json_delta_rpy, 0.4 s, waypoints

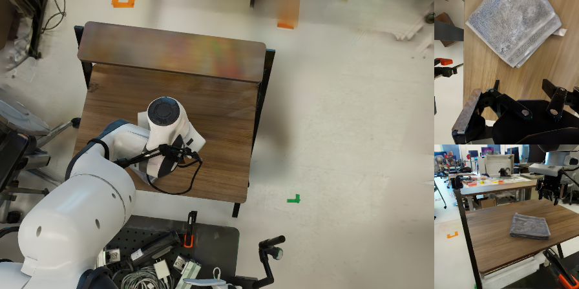R 584 -44 104, 0 0 -100, 97 23 0, 87. Camera 399 -186 1072, 20 3 -98, 16 -99 0

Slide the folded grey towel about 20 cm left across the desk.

{"arm": {"position": {"x": -0.2, "y": -0.7, "z": 1.5}, "rotation": {"roll": 0.0, "pitch": 0.1, "yaw": 0.1}}}
